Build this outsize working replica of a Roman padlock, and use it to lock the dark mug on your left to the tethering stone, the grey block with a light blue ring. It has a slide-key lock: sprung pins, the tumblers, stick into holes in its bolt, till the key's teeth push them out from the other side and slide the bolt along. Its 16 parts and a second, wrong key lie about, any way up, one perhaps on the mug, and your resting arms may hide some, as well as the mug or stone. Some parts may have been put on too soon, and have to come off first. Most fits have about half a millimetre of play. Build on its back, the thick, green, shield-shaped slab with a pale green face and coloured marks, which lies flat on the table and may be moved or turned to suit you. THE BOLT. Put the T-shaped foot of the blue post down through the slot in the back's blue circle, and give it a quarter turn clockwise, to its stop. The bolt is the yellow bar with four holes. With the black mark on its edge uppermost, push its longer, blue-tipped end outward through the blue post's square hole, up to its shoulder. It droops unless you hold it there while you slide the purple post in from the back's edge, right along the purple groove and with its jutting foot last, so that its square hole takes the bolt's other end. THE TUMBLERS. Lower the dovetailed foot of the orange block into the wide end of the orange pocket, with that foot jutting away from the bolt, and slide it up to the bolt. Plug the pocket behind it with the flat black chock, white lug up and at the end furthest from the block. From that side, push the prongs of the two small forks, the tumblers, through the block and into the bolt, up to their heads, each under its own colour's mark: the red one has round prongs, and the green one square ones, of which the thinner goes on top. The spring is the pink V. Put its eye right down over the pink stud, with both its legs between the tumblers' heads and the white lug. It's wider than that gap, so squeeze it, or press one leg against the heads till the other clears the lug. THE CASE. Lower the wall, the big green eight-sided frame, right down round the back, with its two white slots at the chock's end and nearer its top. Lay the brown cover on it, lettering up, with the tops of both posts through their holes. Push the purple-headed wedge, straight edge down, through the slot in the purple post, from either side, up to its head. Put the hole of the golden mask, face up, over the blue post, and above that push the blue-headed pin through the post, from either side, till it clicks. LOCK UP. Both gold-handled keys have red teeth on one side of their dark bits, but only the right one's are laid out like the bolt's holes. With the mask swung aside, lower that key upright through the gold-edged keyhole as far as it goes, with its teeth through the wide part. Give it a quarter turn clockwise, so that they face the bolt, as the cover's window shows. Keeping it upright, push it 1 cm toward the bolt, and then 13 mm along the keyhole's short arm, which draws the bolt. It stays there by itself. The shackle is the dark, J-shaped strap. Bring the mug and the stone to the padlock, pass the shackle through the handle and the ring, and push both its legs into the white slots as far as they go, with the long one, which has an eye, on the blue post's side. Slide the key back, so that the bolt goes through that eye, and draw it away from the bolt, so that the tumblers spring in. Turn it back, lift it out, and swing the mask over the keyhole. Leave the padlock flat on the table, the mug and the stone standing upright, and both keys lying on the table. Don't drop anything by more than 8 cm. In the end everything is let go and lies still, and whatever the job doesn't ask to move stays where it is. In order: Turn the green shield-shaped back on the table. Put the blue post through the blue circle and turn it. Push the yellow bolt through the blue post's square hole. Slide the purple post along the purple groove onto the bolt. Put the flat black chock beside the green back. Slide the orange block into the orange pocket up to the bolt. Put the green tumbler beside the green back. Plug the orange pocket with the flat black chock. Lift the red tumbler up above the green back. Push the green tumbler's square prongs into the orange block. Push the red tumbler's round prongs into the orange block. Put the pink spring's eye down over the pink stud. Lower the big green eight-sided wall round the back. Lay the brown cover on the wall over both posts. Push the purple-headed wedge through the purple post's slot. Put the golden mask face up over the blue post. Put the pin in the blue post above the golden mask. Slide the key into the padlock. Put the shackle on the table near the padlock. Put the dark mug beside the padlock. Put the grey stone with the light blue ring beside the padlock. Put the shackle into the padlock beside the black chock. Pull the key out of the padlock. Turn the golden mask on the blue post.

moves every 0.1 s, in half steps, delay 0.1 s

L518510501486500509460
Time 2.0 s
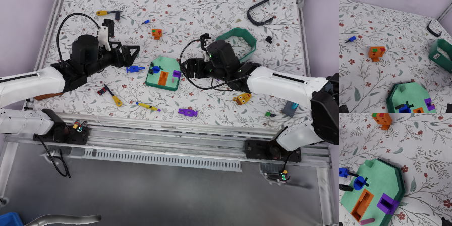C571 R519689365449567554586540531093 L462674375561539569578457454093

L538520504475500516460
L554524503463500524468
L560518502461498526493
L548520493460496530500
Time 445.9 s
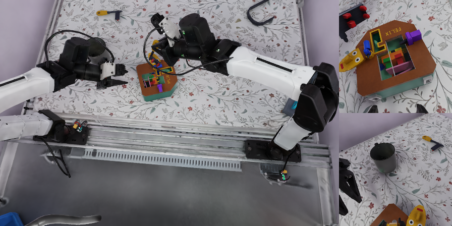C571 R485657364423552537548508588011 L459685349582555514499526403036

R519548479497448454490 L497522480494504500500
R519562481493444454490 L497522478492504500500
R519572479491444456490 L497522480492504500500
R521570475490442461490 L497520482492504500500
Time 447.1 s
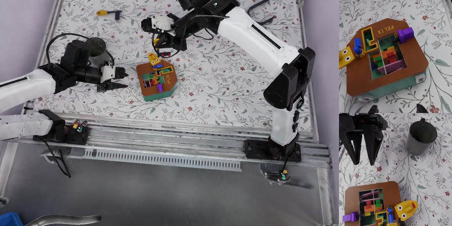C571 R486660364429571497486490599011 L459688347583555510497523403036

R511564475480472493490
R511568477480480493490
R509566481480486493490
R509558481480490495490
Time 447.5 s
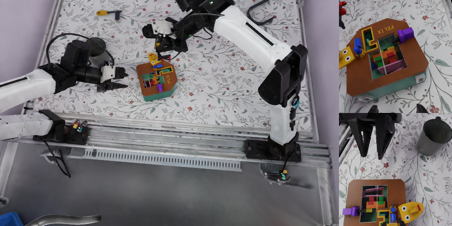C571 R486664364430571490476490597011 L459688347583555510497523403036

R507560484478494493490
R507568486478496493490
R505570490477496491490
R507570490477498491490
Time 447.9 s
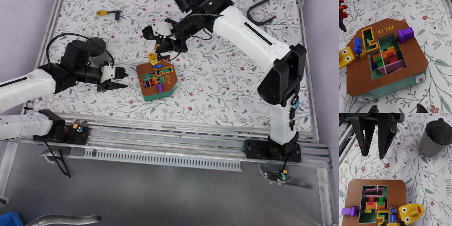C571 R486666363430571489474490596011 L459688347583555510497523403036

R505568490478498493490
R505564490480498493490
R507562490480498493490
R507558490480498493490
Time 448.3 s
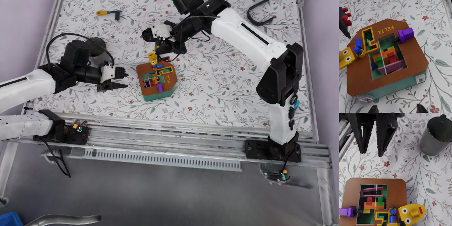C571 R485668364430571489474489596011 L459688347583555511497523403036

R509556487478498493490
R511556485477498491490
R511556485477498491490
R511556483477498491490
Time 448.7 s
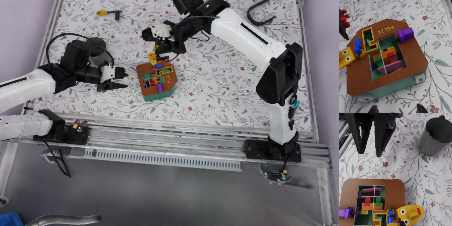C571 R485669364430571489474490596011 L459688347583555510497523403036

R511552483479498491490
R511534485484500493490
R509522485488500495490
R507522488492500492490
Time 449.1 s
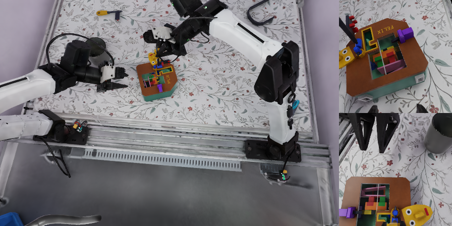C571 R486672364430570484473495596011 L459688347583556510497523403036

R505520490494500492490
R506520492496500492490
R506520494496502492490
R508520496496502492490
R504508498496500492490
R498498500496498492490
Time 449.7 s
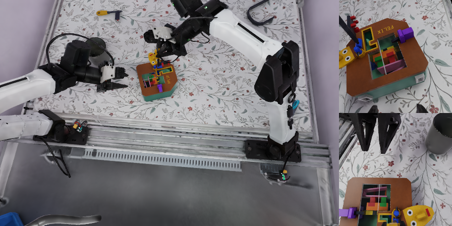C571 R486672364430569483473496596011 L459688347583556510497523403036

R500494498496498492490
R498480500
R496448500510498507490
R498446498512498507490
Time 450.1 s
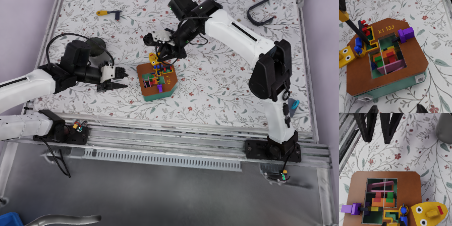C571 R487678363435572477473506596011 L459688347583556510497523403036

R496450498513498509490
R498454496513498509490
R498458496513500509490
R498464498513500509490
R498468500510500507490
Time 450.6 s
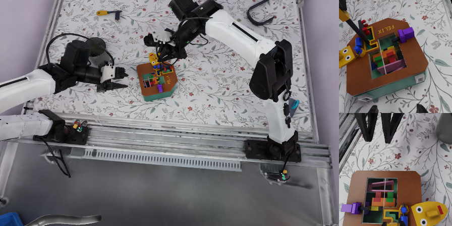C571 R487678362434572478472504596011 L459688347583556510497523403036

R498474504510500505490
R498476504508500506490
R498480504508500506490
R498480504508500506490
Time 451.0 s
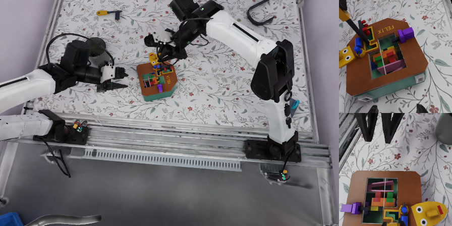C571 R487678362434572478472504596011 L459688347583556510497523403036

R498480504508500506490
R498480504508500504490
R496480504510500503490
R496480504510500503490
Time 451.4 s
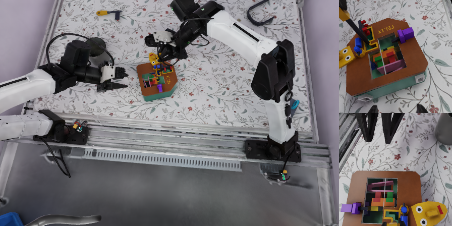C571 R487678362433571478472504596011 L459688347583556510497523403036

R496480504510500503490
R496480504510500503490
R496480504510500503490
R496480504510500503490
R496480504510500503490
R496480504510500503490
R496480504510500503490
R496480504510500503490
R498476502510502503490
R500470498510502505490
R498466498510502505490
R498462500508502504490
R496462500508502504490
R496460500508502504490
